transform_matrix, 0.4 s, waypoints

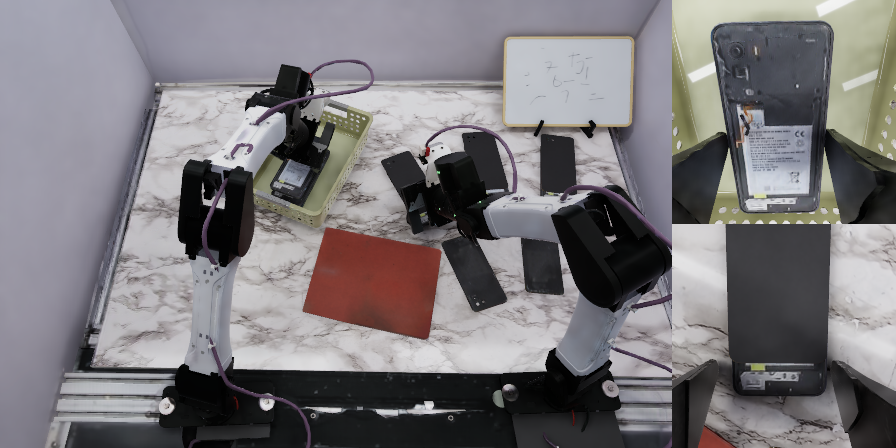R 384 -120 22, 65 26 -71, 38 -93 0, 92. L 501 153 61, 40 -19 -89, -42 -91 0, 75. Camera -155 76 940, 49 0 -87, -3 -100 -2
right matrix: 0.661 0.375 0.650 0.384 0.269 -0.927 0.261 -0.120 0.700 0.002 -0.714 0.022; gripper: 0.092
left matrix: 0.813 -0.418 0.405 0.501 -0.374 -0.908 -0.188 0.153 0.446 0.002 -0.895 0.061; gripper: 0.075

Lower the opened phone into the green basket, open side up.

right matrix: 0.661 0.367 0.655 0.386 0.263 -0.930 0.256 -0.122 0.703 0.003 -0.711 0.022
left matrix: 0.814 -0.419 0.402 0.499 -0.372 -0.908 -0.193 0.153 0.446 0.008 -0.895 0.044; gripper: 0.061
